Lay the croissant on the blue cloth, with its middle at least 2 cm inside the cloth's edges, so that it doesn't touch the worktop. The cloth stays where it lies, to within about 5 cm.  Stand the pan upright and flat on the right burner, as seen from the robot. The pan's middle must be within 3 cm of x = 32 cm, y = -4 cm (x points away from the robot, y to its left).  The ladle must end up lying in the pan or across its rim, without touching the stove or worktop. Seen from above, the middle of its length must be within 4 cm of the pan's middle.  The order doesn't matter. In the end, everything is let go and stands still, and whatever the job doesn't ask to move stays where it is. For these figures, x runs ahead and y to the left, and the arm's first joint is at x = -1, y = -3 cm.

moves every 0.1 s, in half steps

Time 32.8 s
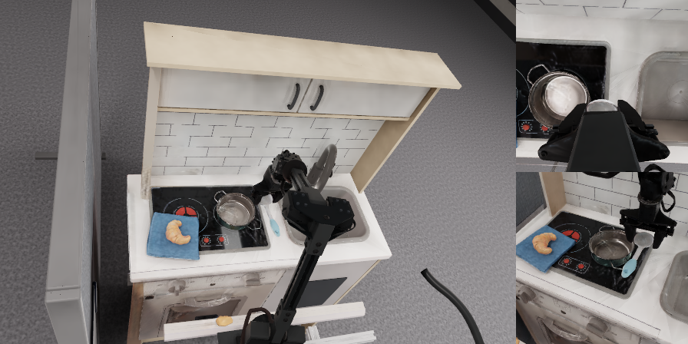C547 R552695402498600507404499474039

R409512491465492490490
R428526491472492490490
R441532494478492492490
R457542493483496496490
R470552496487498497490
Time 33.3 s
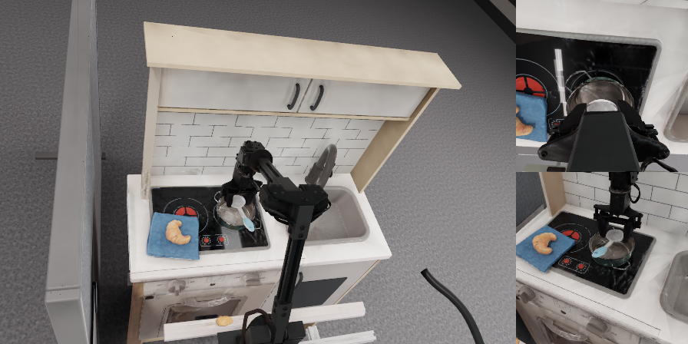C547 R538701400504599486404500471038

R485550496491498498490
R493542499
R499526502500500500514
R500512503
R500506503
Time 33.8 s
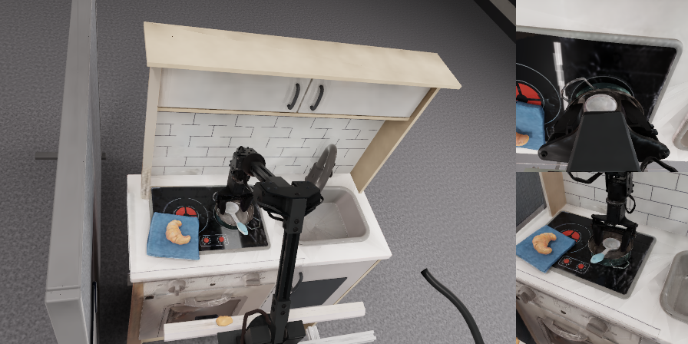C547 R537706399505598482405499470048

R499506502500500500493
R499506502502500501492
R500508500502500501495
R502504501
hold
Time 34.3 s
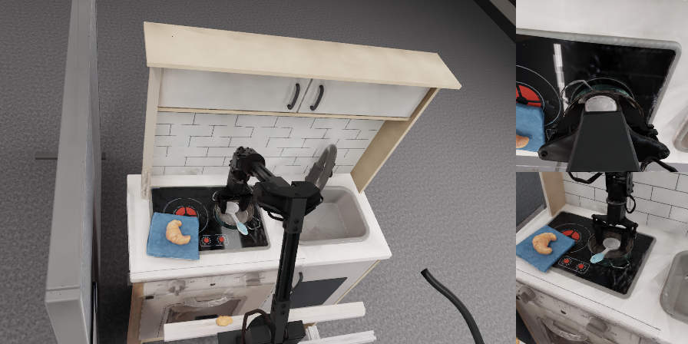C547 R537707400505598483405500470042

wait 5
R500472500
R500444500
R499432502
R500422503
R500450503
R499478502
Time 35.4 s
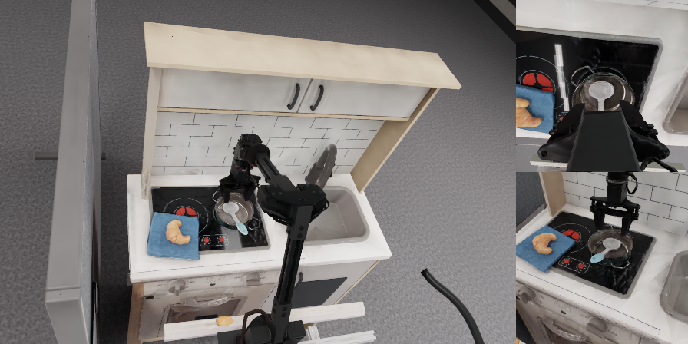C547 R536696400505599484405500470042

R500492497
R501492496
R501492498
R501492498
R500496497
R501496498
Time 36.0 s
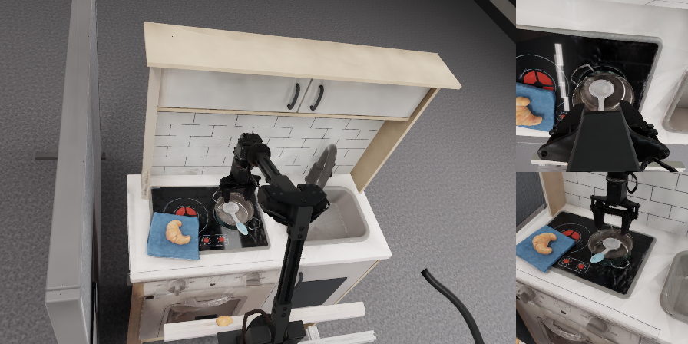C547 R536695400505598483405500470042

hold
hold
hold
hold
hold
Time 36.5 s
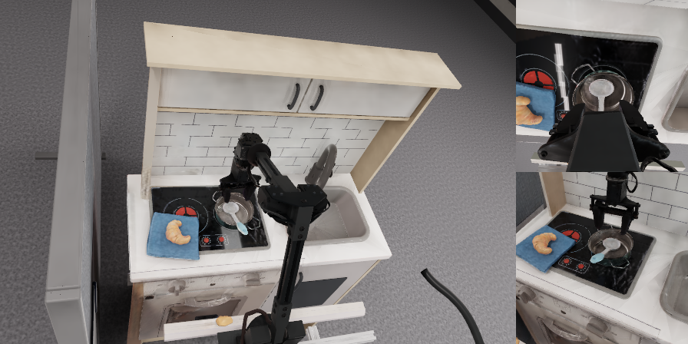C547 R537695400505598483405500470042

hold
hold
hold
hold
hold
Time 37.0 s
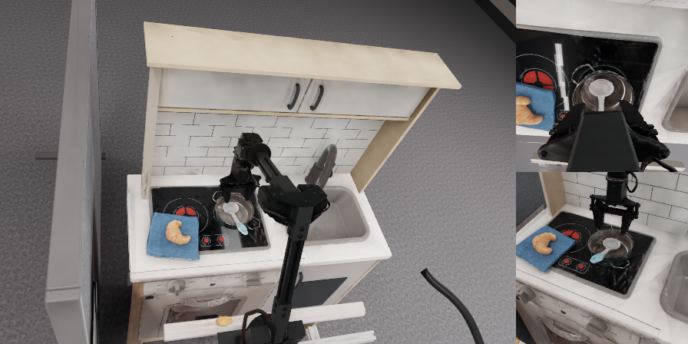C547 R537695400505598483405500470042

hold
hold
hold
hold
hold
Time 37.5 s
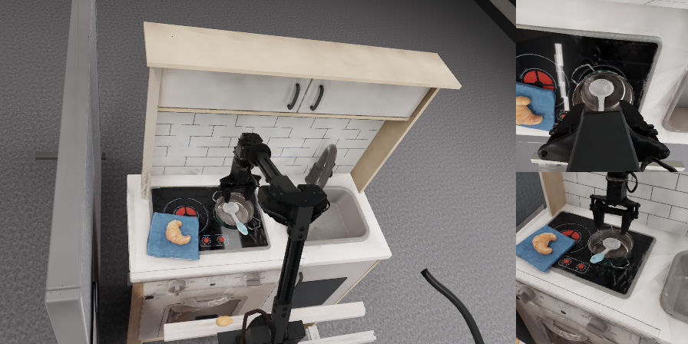C547 R537695400505598483405500470042

done
